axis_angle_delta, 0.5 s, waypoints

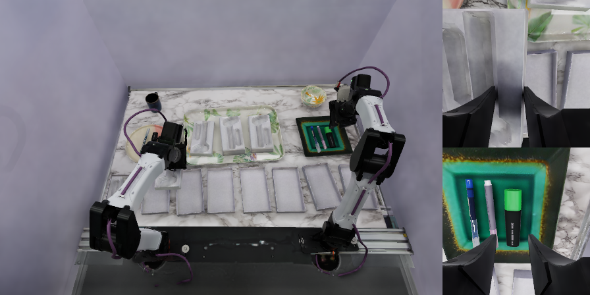R 446 -423 98, 40 1 -92, 2 -100 0, 39. L 290 235 115, 46 0 -89, -3 -100 -2, 35. Camera -151 58 962, 51 1 -86, -4 -100 -3

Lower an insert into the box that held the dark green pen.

right position: 0.0 0.0 0.0; rotation: -0.07 -0.98 -0.17 0.1; gripper: 3.9
left position: -4.6 4.5 -2.1; rotation: -0.82 -0.57 0.11 17.7; gripper: 2.4
